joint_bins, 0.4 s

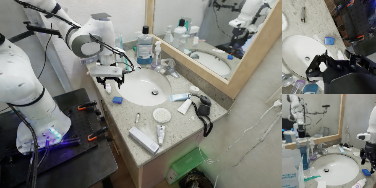R joints 5 -17 1 -169 1 152 -55, 323 39 75, 0 1 -100, -86 51 1, 73. Camera 167 -515 572, 37 61 -70, 86 -51 2

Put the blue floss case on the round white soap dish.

120 131 124 128 126 131 131 210
